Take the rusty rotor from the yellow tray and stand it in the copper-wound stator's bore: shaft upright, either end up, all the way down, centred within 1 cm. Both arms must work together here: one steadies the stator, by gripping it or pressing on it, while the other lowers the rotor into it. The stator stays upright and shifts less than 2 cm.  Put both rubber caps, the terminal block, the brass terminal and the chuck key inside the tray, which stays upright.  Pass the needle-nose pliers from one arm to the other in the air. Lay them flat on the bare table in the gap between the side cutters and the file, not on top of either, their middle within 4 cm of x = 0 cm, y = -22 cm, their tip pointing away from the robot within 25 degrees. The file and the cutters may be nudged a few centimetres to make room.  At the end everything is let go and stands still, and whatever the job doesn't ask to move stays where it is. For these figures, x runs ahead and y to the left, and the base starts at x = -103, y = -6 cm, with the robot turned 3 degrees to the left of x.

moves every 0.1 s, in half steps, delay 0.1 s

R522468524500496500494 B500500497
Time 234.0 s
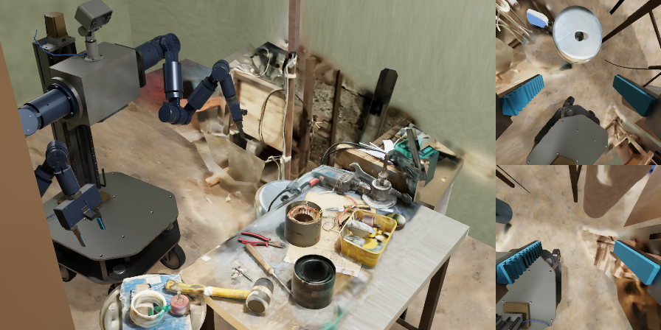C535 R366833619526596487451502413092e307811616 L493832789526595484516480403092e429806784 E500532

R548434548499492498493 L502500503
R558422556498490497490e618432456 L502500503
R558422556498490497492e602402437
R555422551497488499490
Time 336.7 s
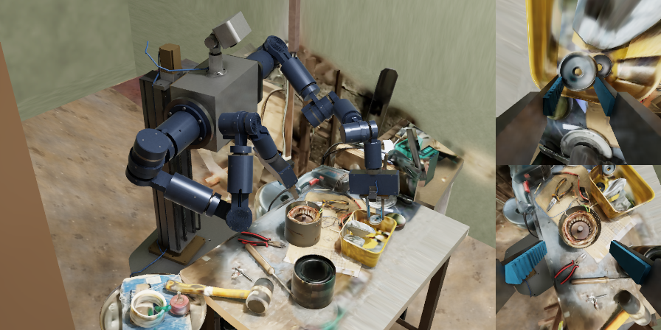C535 R533775608537591521548500412081e494765562 L610816621512596473407520531040e577749706 E505558

L498520496
L500524496
L498516496
L497510499
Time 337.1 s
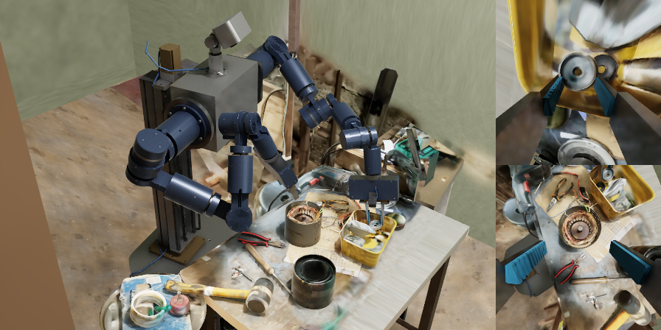C535 R533775608537591521548500412081e494765562 L610819620512596473407520531040e575750705 E505558

L500514500
L500510500
hold
L500500500501498502514
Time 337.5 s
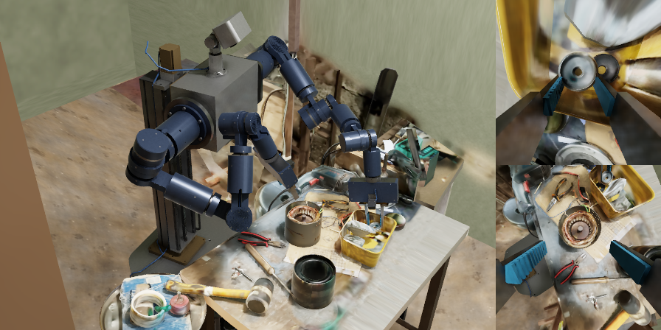C535 R533775608537591521548500412081e494765562 L610822620512596473407520531040e575751705 E505558

L500498500501498502510
L500498500500500500505
hold
hold
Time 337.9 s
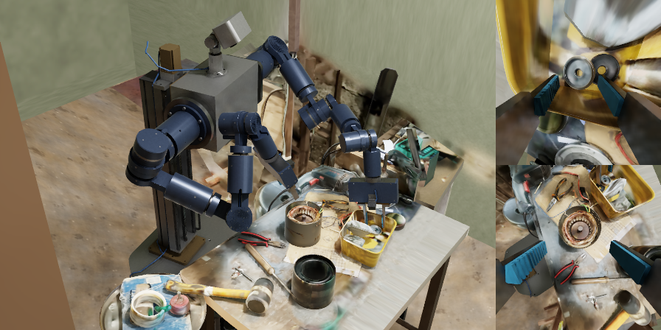C535 R533775608537591521548500412081e494765562 L610822620511596473407520531051e575750705 E505558

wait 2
L500484500
L500470500
L499450503
L498436505
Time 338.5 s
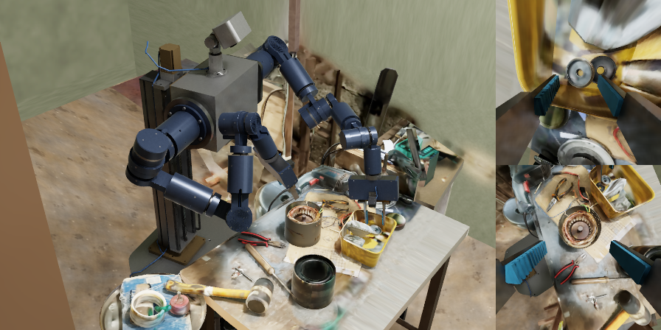C535 R533775608537591521548500412081e494765562 L609817619511596473407520531051e575749705 E505558

L499428507
L500422506
L501456502
L500490500
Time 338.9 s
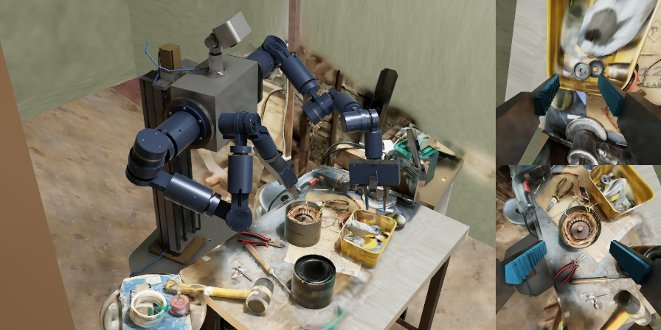C535 R533775608537591521548500412081e494765562 L608802620511596473407520532051e577744705 E505558

hold
hold
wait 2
L496502502503498501500e499500498
L486506508504490505500e497504497
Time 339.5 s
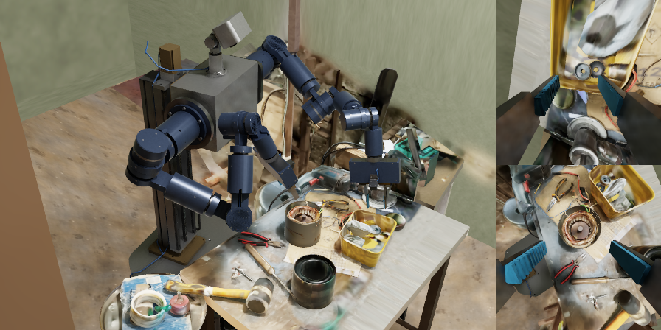C535 R533775608537591521548500412081e494765562 L609802620511596473407520531051e577743705 E505558

L469512515506482508500e496514500
L457516522507476512500e494520500
L451520529510468513500e491524499
L447522533512464514500e490524498
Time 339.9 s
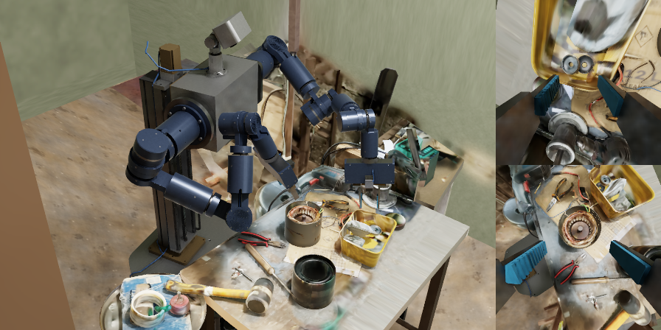C535 R533775608537591521548500412081e494765562 L602805625508598480402511515051e576746705 E505558

L444520536512462514500e488524498
L445516540514462512500e488526498
L450514540515464509500e486524497
L456510535514466507500e488520496
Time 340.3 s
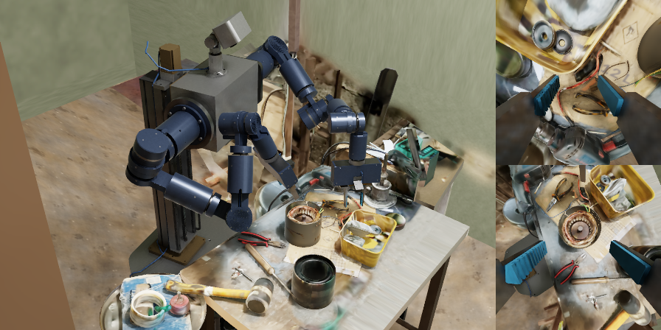C535 R533775608537591521548500412081e494765562 L589809634501600493402500481051e574751704 E505558

L465508530510472504500e490516498
L472506522508480503500e494514500
L484504513505490502500e496506500
L495500504e497502499
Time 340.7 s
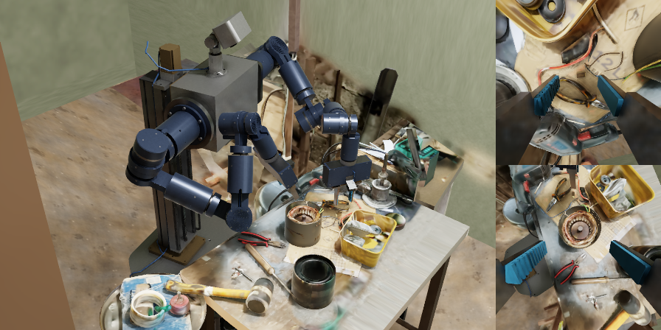C535 R533775608537591521548500412081e494765562 L584811639500600499406499466051e572754704 E505558

hold
hold
hold
hold
L497510503490500496489
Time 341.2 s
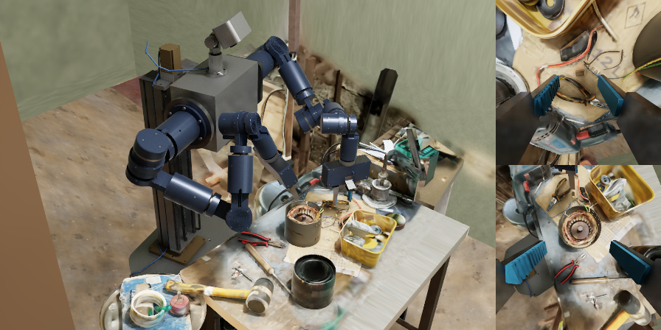C535 R533775608537591521548500412081e494765562 L583811639500600500406500466051e572756705 E505558

L494522507479500491489
L493528509477500492500
L495528509480500493489
L496528506482500494489
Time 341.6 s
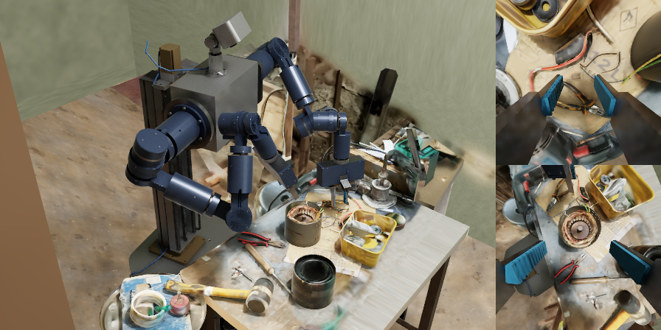C535 R533775608537591520548500412081e494765562 L581815640505598484406500467034e572769714 E505558

L496528506482500494500
L497518503487500495500e474550526
L502520499e468536507
L500526496
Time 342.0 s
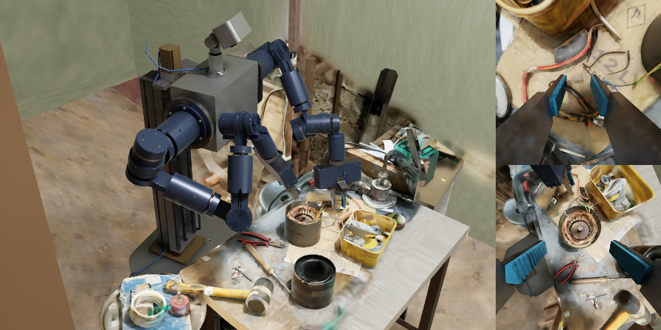C535 R533775608537590520548500412081e494765562 L581820641509596475406500466031e570778720 E505558

L500522496498500501500
L500516496
L502516495e479514496
L501512497e477514492
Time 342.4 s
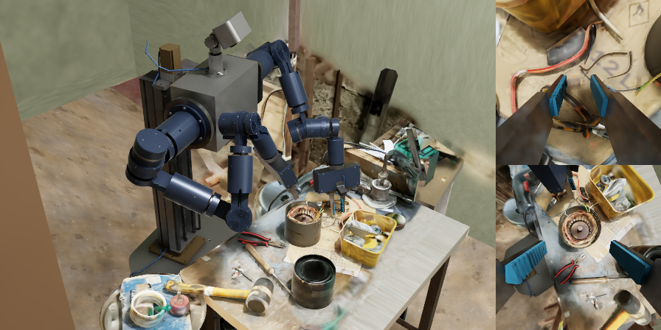C535 R533775608537591520548500412081e494765562 L581824640509596474406499466031e567781721 E505558

L499508498
L499504498
hold
L500500500500500500470
